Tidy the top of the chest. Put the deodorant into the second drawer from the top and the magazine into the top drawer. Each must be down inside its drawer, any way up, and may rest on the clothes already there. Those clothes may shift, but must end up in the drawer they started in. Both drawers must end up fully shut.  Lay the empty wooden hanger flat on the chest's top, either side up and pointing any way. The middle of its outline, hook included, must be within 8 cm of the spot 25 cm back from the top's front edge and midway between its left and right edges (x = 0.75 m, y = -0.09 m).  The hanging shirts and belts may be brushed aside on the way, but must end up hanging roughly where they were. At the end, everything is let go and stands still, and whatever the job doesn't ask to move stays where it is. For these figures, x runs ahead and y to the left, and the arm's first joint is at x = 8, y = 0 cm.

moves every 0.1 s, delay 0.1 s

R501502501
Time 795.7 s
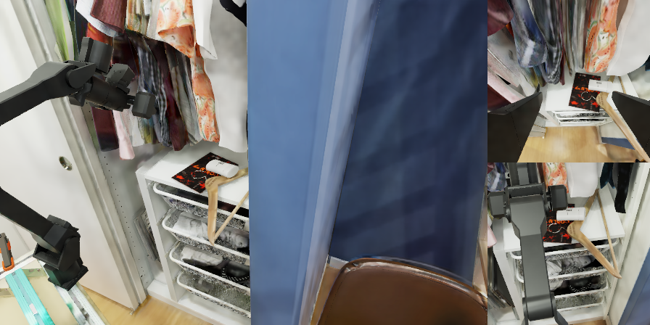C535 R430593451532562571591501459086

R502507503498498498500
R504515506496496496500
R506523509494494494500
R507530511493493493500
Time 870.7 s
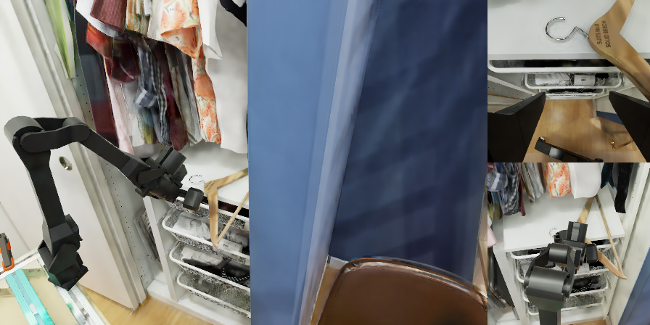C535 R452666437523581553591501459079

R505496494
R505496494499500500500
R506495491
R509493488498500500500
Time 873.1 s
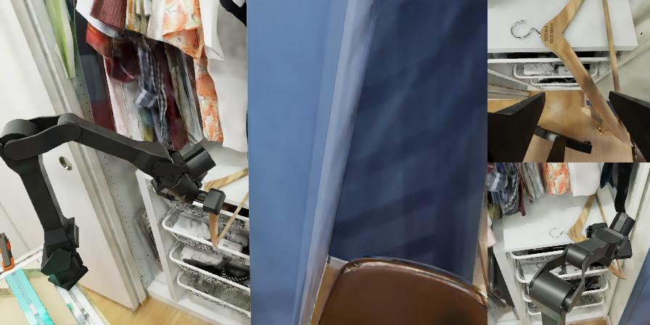C535 R469653418520585548591502459079

R503498497
R502499497
R502498496499500500500
R503498496
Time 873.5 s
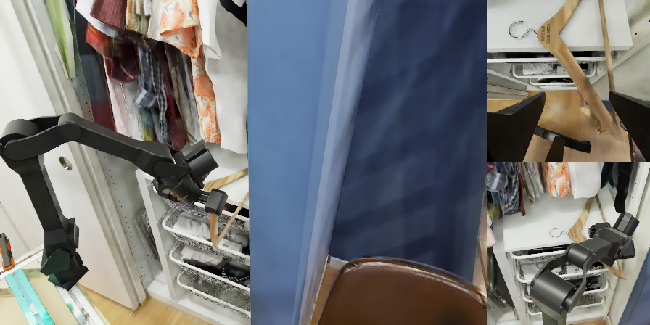C535 R470652417520585548591502459079

R503498497
R503499497
R502498497
R502498496
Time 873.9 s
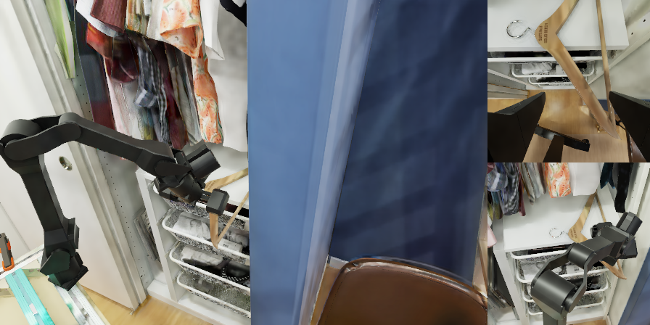C535 R471651416520586547591502459079

R503498496499500501500
R502498497
R502499497
R501500498
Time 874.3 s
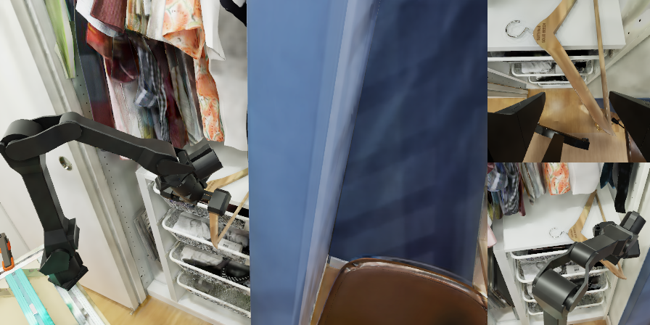C535 R472650415519586547591502459079

hold
hold
hold
hold
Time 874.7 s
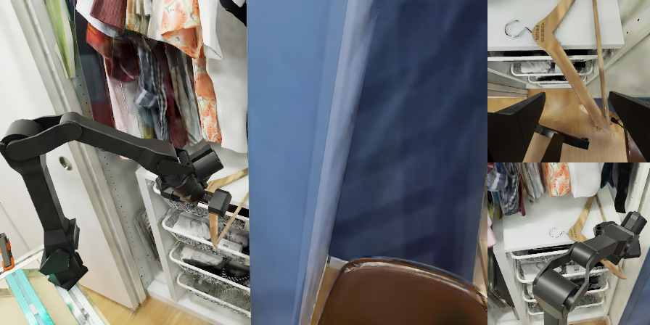C535 R472650414519586547591502459079

hold
hold
R502505503500499500489
R503510506500499500489
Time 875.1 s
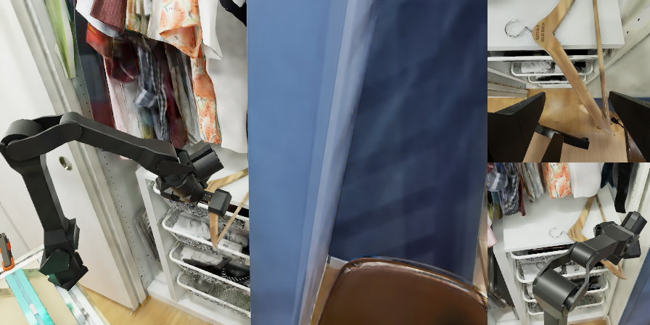C535 R472650414519586547591502459075

R504512508
R504512508
R503513507
R503510506
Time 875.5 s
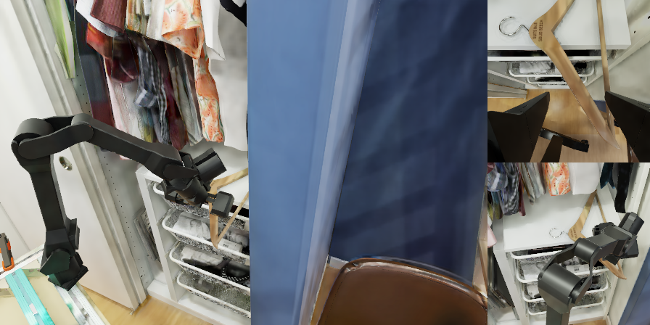C535 R474655417519586547592502460068

R503510506
R503511507
R504512508
R504512507
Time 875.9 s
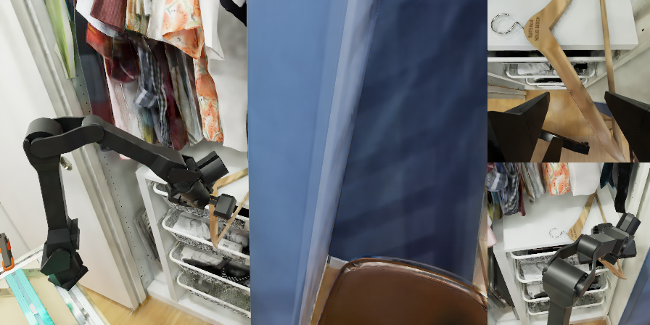C535 R475659420519586547592502460068

R503513508
R503510506
R502511505
R502513503
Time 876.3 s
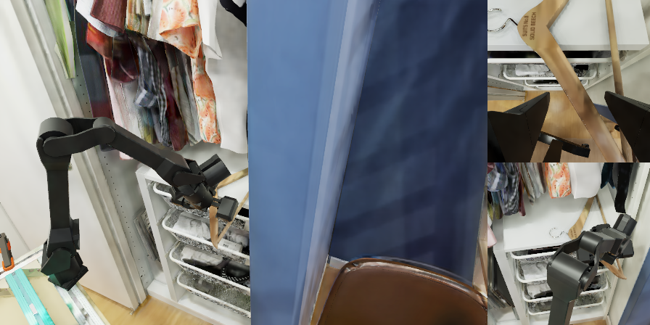C535 R476664423519586547592502460068

R502514503
R501511502
R495506504502500499500
R489502506504500498500
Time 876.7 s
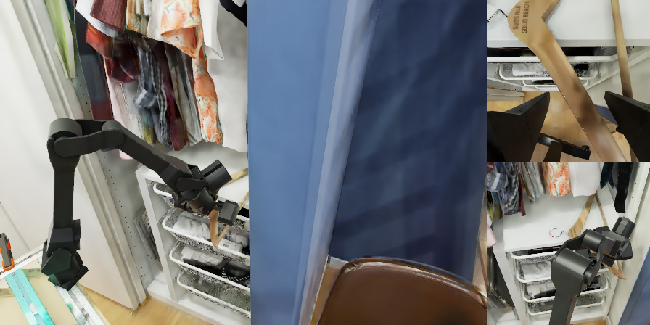C535 R476668424519586547592502460068

R486501507505500498500
R487500507505500498500
R486500507505500498500
R488500506504500498500
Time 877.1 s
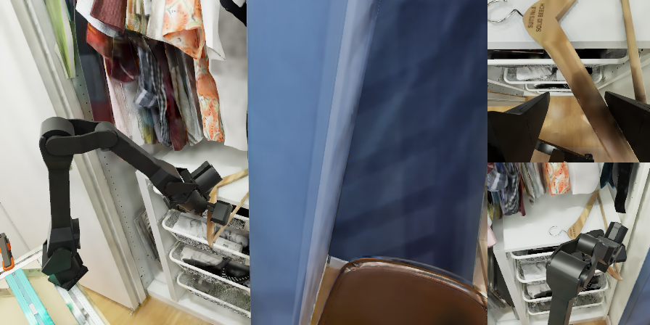C535 R471669426521582552592502460068

R488500506504500498500
R488500506504500498500
R487499506505500498500
R487499506505499498500
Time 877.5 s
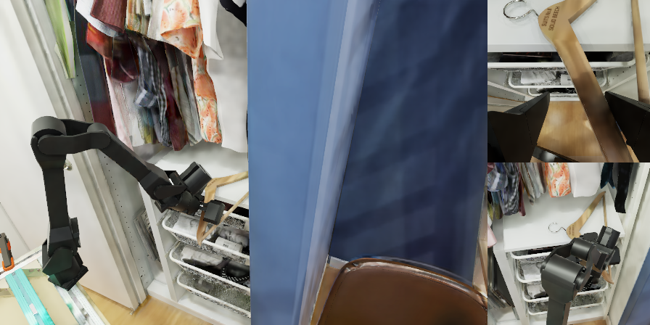C535 R467669428524579557592501460068

R489500506504500498500
R490500505503500499500
R491499504503500499500
R492500503503500499500
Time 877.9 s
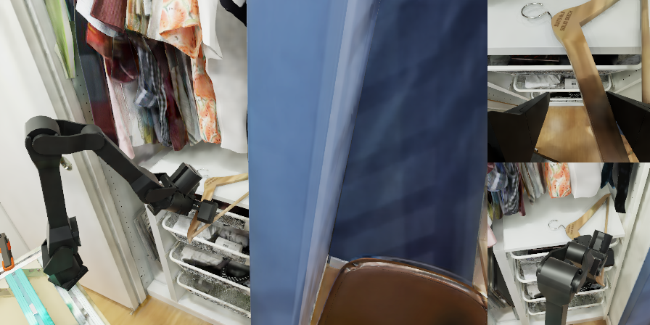C535 R462668430525575561592501460068

R493500503503500499500
R493500504502499499500
R493500503502499499500
R494499503
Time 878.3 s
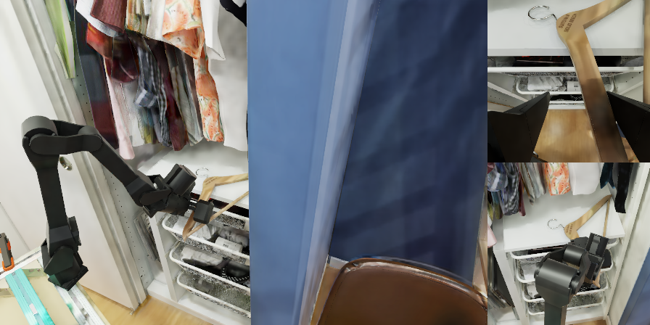C535 R460668432526572564592501461068

R495500502502501499500
R495500502
R496500502502500499500
R496500502
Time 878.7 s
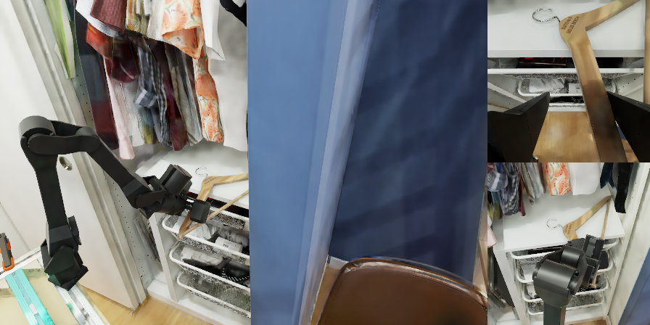C535 R458668433528570565592501460068

R495500502502500500500
R495501502
R496500501502500499500
R495500502
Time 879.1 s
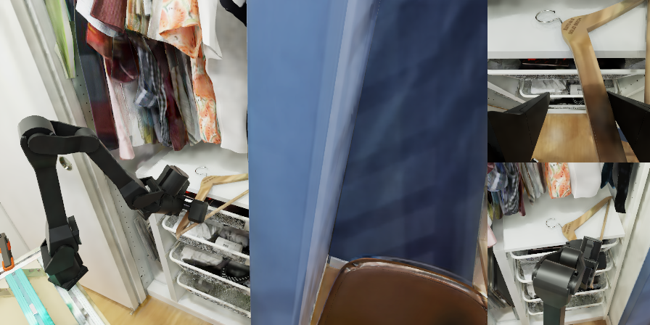C535 R456668433528569567592501460068

R495501502
R496500502501500500500
R496500501
R497500501
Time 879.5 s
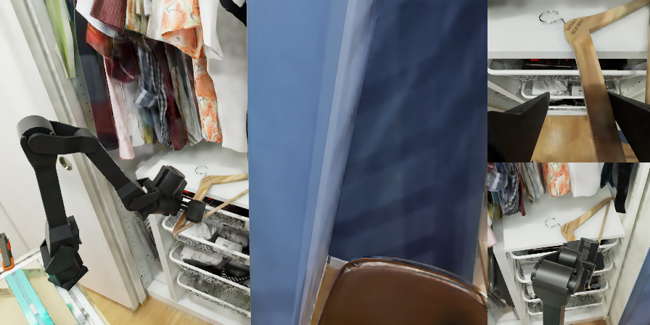C535 R454668434528568568592501461068

hold
hold
hold
hold
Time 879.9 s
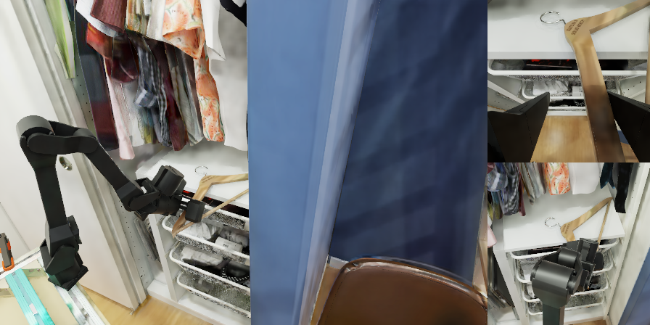C535 R454668434528567568592501461068

hold
hold
R500500500501500499460
R500500500501500499460
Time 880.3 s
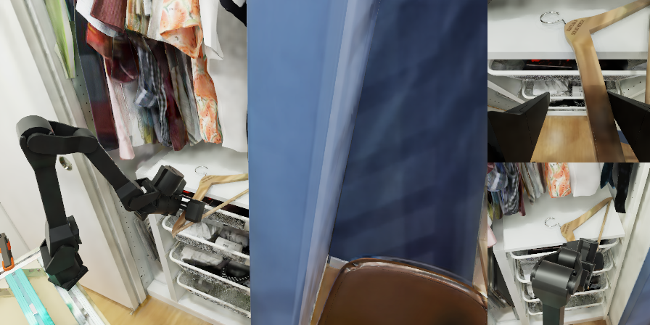C535 R454668434528567568592501461061

R500501500500500500460
R500500500500500500467
R500500499500500500476
R500501499500500500478
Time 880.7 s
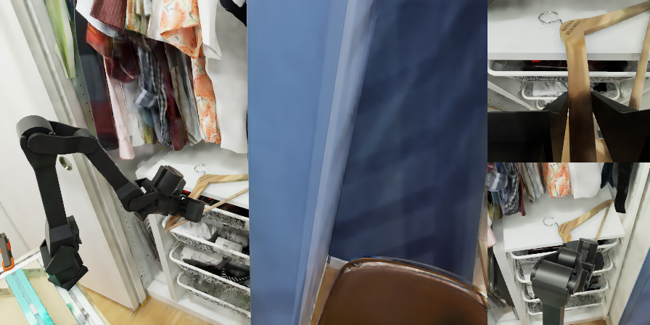C535 R454668435529567569592501461022

R501500500500500500478
R500500500500500500478
R501486502
R501473504
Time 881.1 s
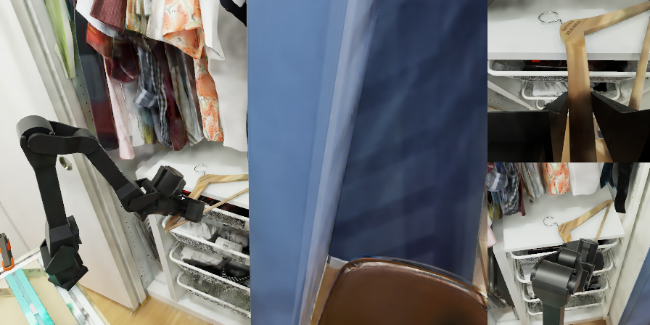C535 R454667434528567569592501461022

R502478504
R502490503
R501498501
hold
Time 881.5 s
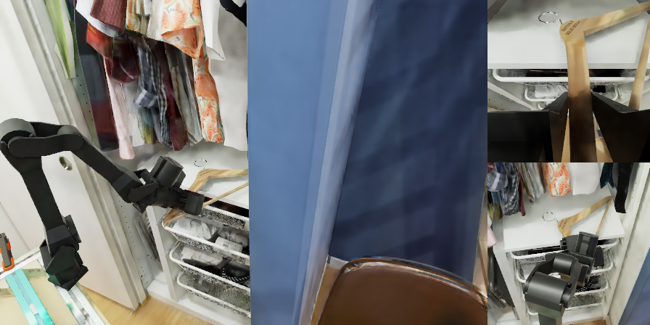C535 R454662435528567568592502461022

R501498501
hold
hold
hold
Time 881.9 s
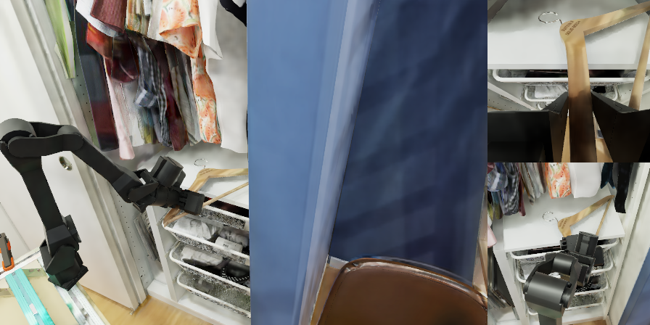C535 R454662435528567569592501461022

R503499503
R507498513
R515497527
R520497540499499500490
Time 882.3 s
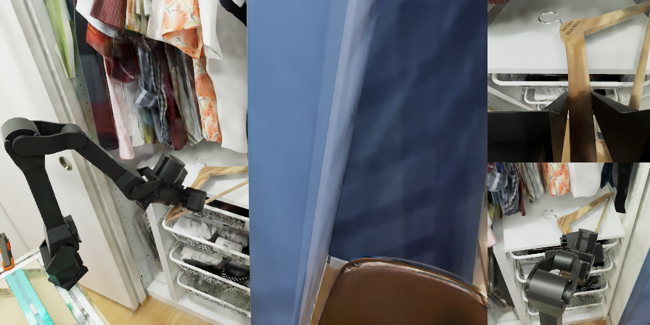C535 R456661439528567569592501461022

R521498550
R520500558
R517505562500499501490
R512507563
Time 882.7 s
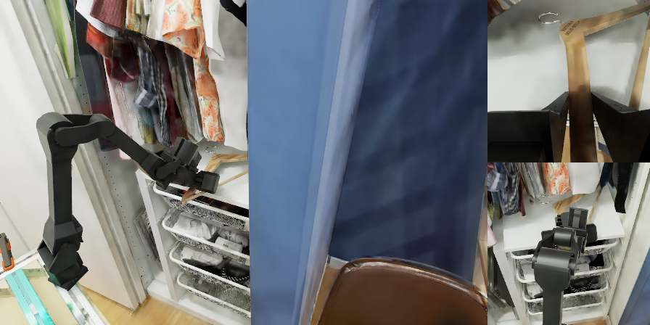C535 R464661460528567569593500462022

R506508560
R502509551500499500490
R500508539
R499506523
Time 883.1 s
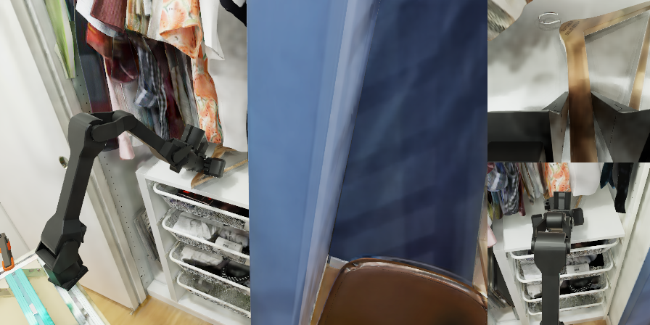C535 R466665483526567569593501464022

R499504509
R501501502
R501501500
hold
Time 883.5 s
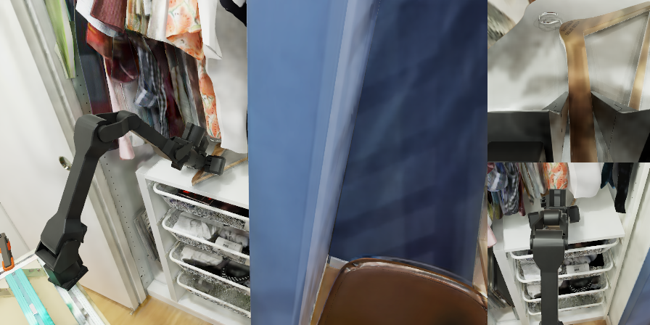C535 R466666486526568569593501464022

hold
hold
hold
hold
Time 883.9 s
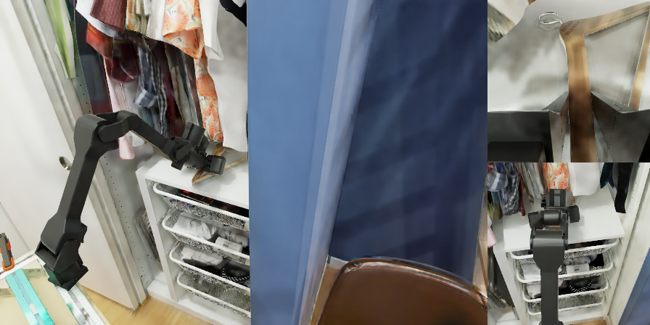C535 R466666486526568569593501464022

hold
hold
hold
R500500500500500500528
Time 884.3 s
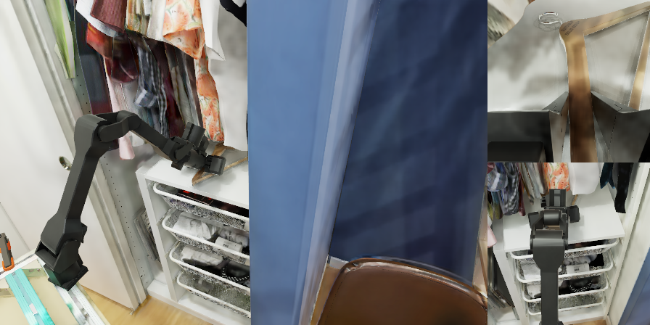C535 R466666486526568569593501464022

R500500500500500500528
R499500500500499500526
R499500500500499500505
hold
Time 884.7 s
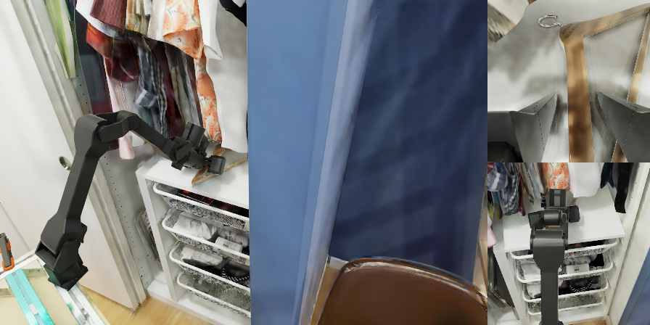C535 R466666486526568569593501464051

hold
hold
hold
R499499498
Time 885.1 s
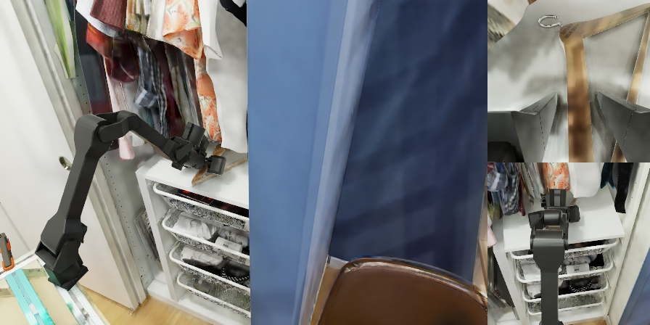C535 R466666486526568569593501464050

R499497496
R498497495
R497497496
R498497496
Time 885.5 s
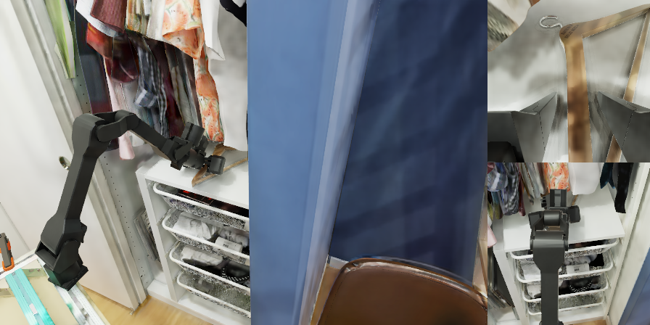C535 R465665485526568569593501464050

R498497496
R498497496
R498497495
R498497495
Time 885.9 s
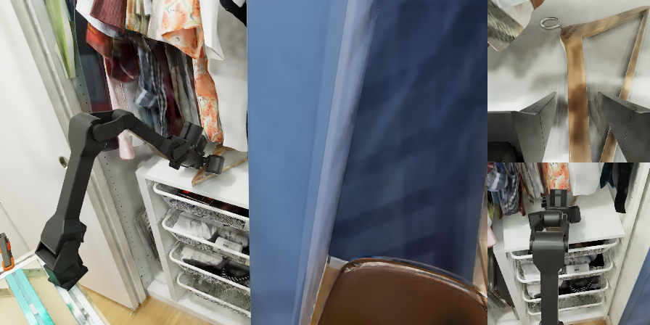C535 R464663483526567569593501464050

R498497496
R490486481
R483476465
R480471458
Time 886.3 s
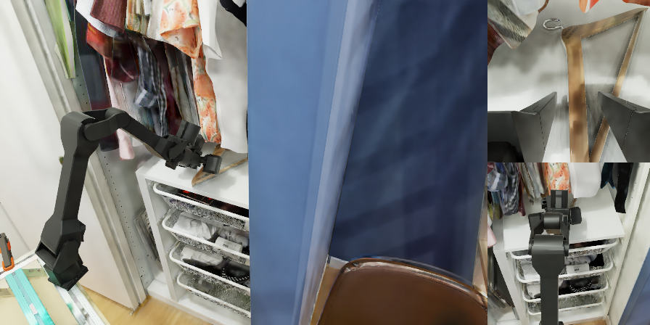C535 R462659478526567569593501464050

R480470458
R480471458
R480471458
R488483475
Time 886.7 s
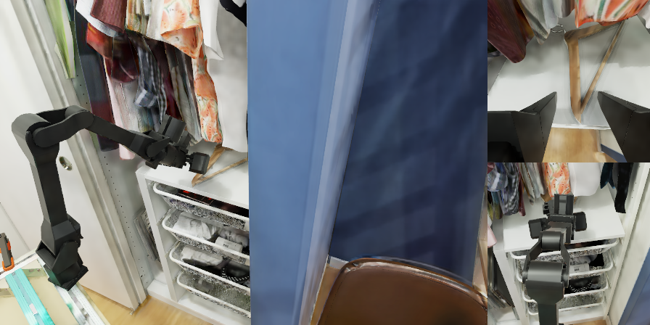C535 R455646461526567569593501464050

R496495492
hold
hold
hold
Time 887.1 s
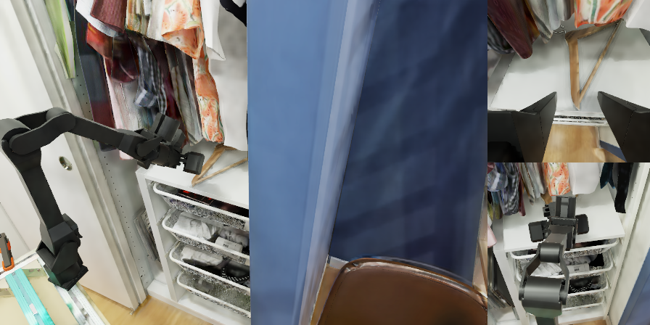C535 R453643457526567569593501464050

hold
hold
hold
hold
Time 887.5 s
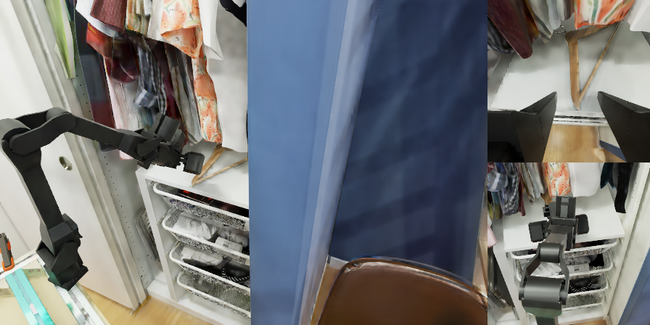C535 R453643457526567569593501464050

hold
hold
hold
hold
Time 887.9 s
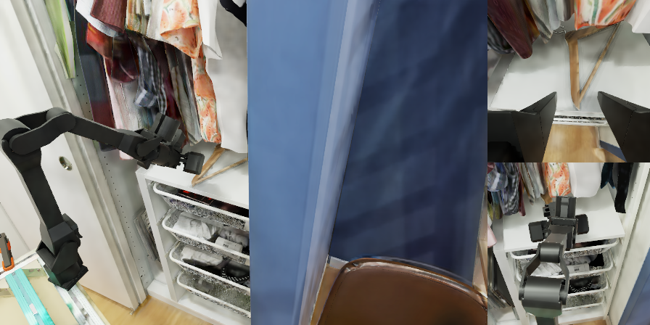C535 R453643457526567569593501464050

hold
hold
hold
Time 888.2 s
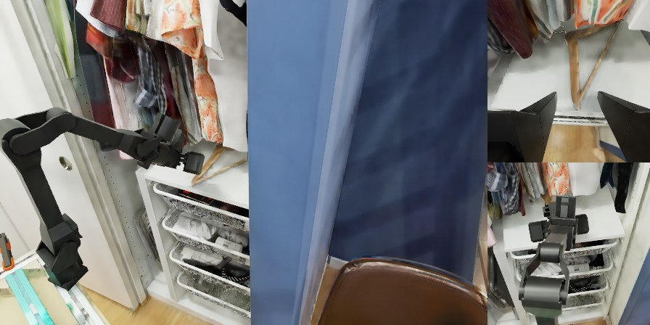C535 R453643457526567569593501464050

hold
hold
hold
hold
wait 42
done
